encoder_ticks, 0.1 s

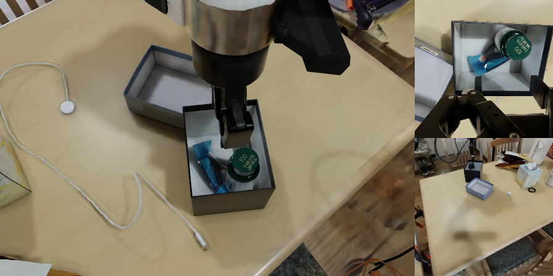R joints 45 32 -30 -93 20 122 43, 647 244 175, 1 3 -100, 55 83 3, 60. Camera 819 393 567, -31 -33 -89, -73 68 1
2560,2415,1707,995,2273,3437,2542,60

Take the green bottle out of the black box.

2562,2458,1706,1061,2264,3400,2584,61
